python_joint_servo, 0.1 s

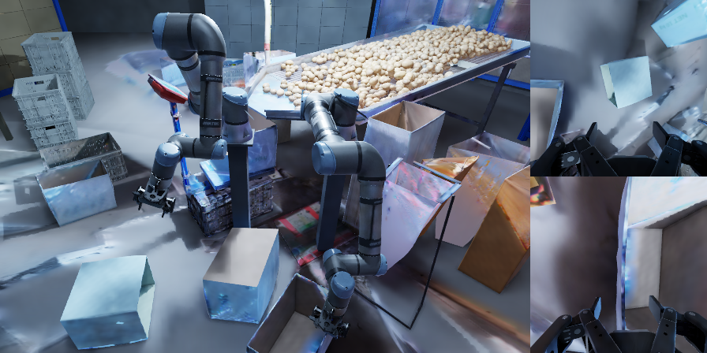R joints -266 -182 -61 -29 86 33, -708 -148 310, 2 7 -100, 49 87 7, 78. L joints 84 -125 -123 -24 67 -5, -462 542 684, 5 39 -92, 1 92 39, 88. Camera -1394 69 1517, 82 3 -57, 3 -100 0
right.servo_j([-4.641, -3.177, -1.057, -0.506, 1.508, 0.584])
right.gripper.move(0.078)
left.servo_j([1.461, -2.175, -2.138, -0.412, 1.164, -0.092])
left.gripper.move(0.088)

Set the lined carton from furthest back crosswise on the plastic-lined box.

right.servo_j([-4.590, -2.934, -1.329, -0.472, 1.491, 0.635])
right.gripper.move(0.087)
left.servo_j([1.446, -2.542, -2.072, -0.102, 1.029, -0.147])
